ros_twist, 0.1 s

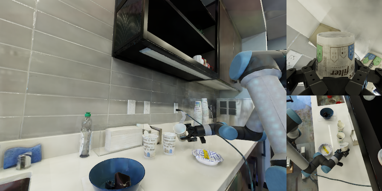R 637 -114 96, 69 69 -22, -65 47 -59, 71. Camera 104 584 288, 82 -56 8, -57 -82 5

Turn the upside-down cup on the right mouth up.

twist: {linear: {x: 0.000, y: 0.002, z: -0.016}, angular: {x: 1.09, y: 1.20, z: -0.38}}
gripper: {position: 0.071}
